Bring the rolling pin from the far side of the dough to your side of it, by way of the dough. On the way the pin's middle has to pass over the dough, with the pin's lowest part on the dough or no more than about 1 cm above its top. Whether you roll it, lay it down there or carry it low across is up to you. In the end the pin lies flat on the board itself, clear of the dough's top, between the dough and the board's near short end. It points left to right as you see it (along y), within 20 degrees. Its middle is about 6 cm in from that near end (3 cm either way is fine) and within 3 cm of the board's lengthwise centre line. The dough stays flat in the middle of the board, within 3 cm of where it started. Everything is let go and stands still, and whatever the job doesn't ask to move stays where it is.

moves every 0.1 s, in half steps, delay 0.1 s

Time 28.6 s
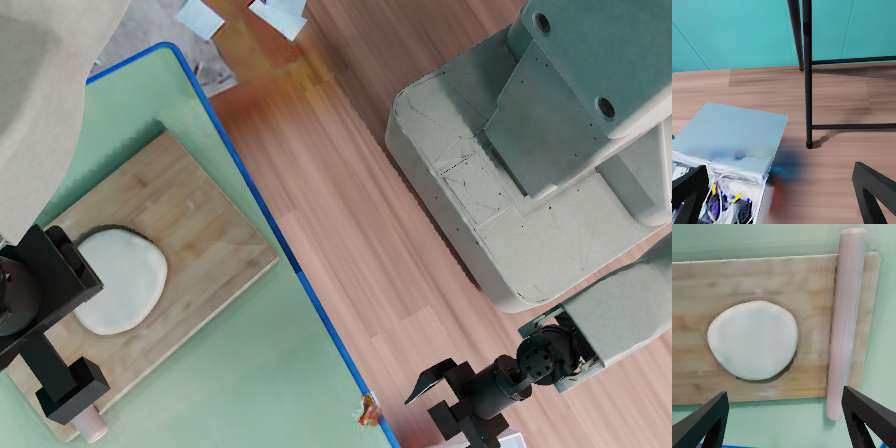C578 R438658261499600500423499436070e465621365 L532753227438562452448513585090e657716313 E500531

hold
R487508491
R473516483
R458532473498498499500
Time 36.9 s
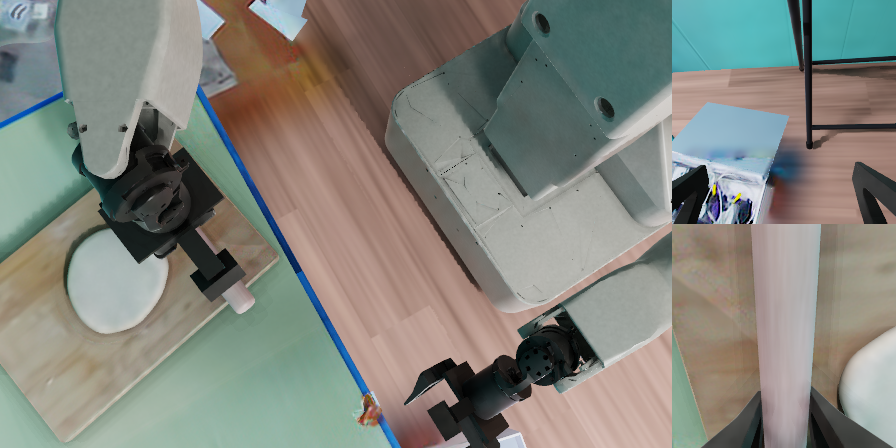C578 R458688287498600499423498436027e461628395 L532753227438562452448513585090e657716313 E500531

R500502500501502498526
R502502501500500500521
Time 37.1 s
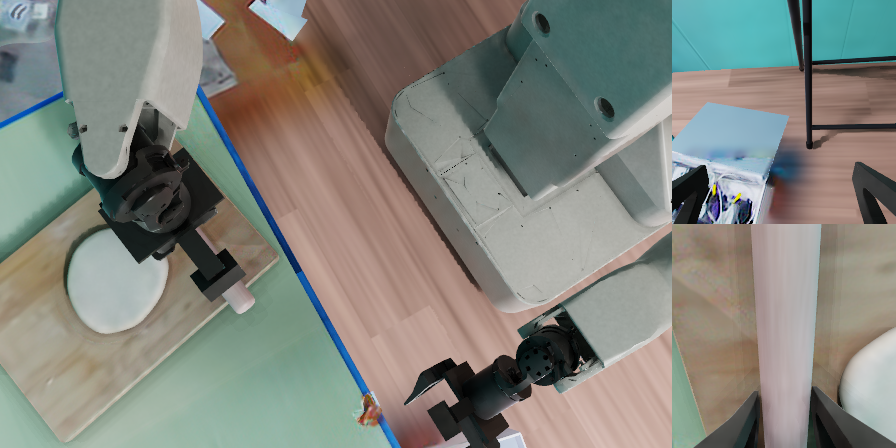C578 R458689287499600499423499436049e461628395 L532753227438562452448513585090e657716313 E500531

hold
R498494499
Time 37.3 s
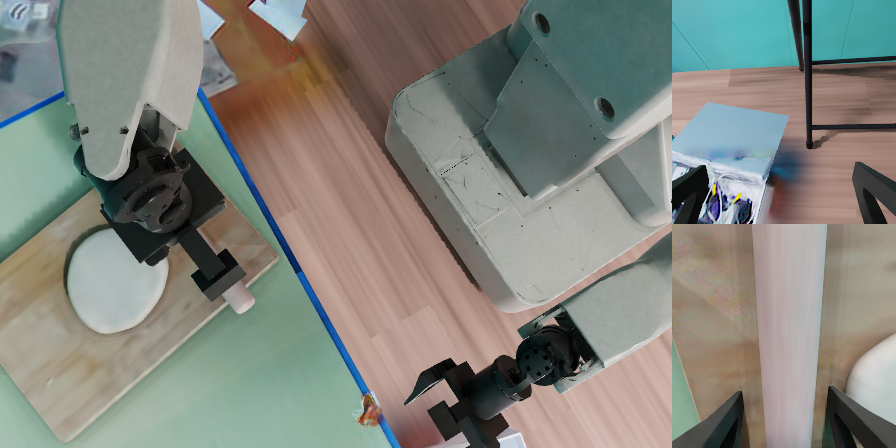C578 R458689287499600499423499436052e461629395 L532753227438562452448513585090e657716313 E500531

R498496499
R500498500
R500488500
R500476500
R498462499
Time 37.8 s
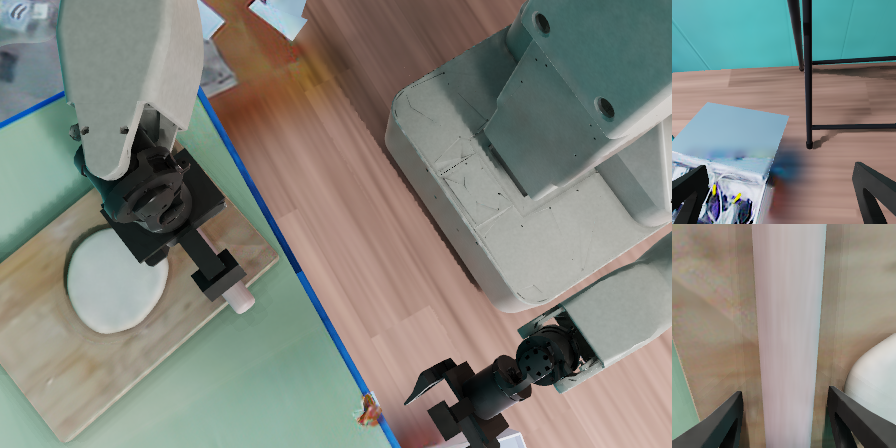C578 R459688287499600500423499436052e461628395 L532753227438562452448513585090e657716313 E500531

R497450501
R494436506500500500510
